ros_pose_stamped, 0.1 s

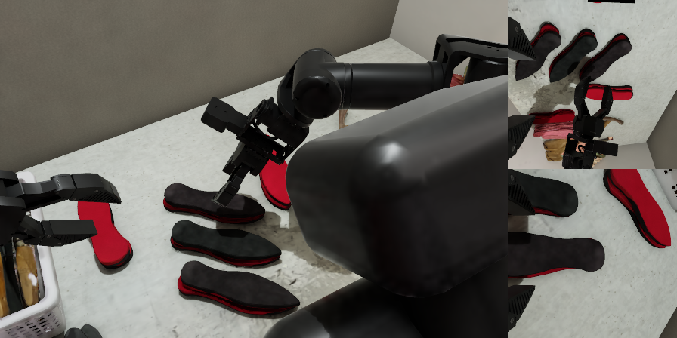R 529 -47 91, 30 38 -88, 77 -64 -1, 84. L 396 187 302, 13 -76 -64, -9 -65 76, 69. Camera -13 152 766, 61 -31 -73, -46 -89 0
right_pose: {position: {x: 0.5290, y: -0.0468, z: 0.0911}, orientation: {x: -0.877, y: -0.411, z: -0.223, w: 0.112}}
right_gripper: {position: 0.0843}
left_pose: {position: {x: 0.3961, y: 0.1866, z: 0.3024}, orientation: {x: 0.905, y: -0.013, z: 0.076, w: 0.418}}
left_gripper: {position: 0.0689}

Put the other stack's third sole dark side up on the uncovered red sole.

right_pose: {position: {x: 0.5332, y: -0.0460, z: 0.1312}, orientation: {x: -0.875, y: -0.411, z: -0.229, w: 0.111}}
right_gripper: {position: 0.0841}
left_gripper: {position: 0.0690}
